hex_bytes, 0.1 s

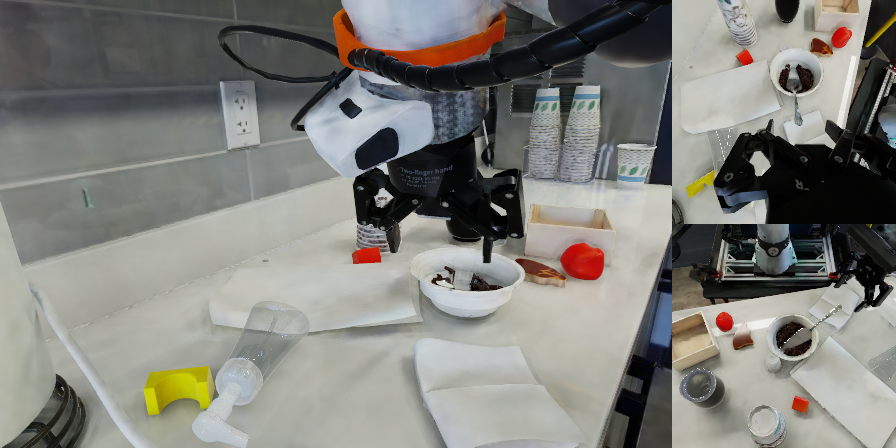R 100 169 406, 20 87 46, 92 0 -39, 89. Camera 310, -1 31 95, 100 4 0

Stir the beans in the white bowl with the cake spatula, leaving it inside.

7FA80C8177F6806804062
